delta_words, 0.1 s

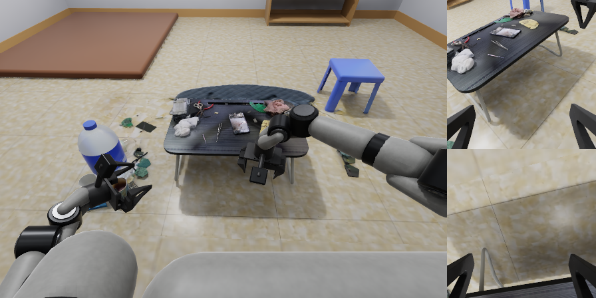R 113 552 437, -1 100 0, -96 -1 26, 89. L -237 495 376, 66 30 69, 68 15 -72, 89. Base. Camera 656, 0 71 70, 100 0 0

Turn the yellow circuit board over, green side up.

L right 0 B510498500
